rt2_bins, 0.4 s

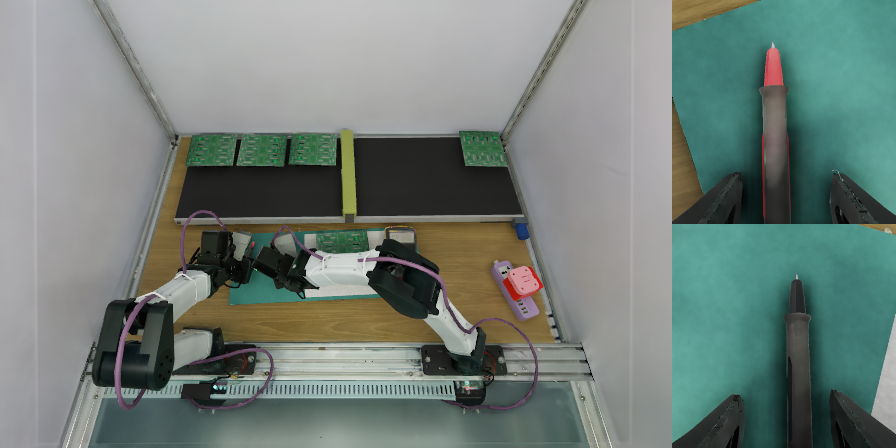R 247 138 21, 53 20 -82, 37 -93 1, 41. L 258 265 18, 52 -17 -83, -29 -96 1, 41. Camera -164 7 950, 51 0 -86, 0 -100 0

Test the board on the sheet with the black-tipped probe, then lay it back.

0 128 129 128 128 128 128 139 128 127 128 128 128 128 139
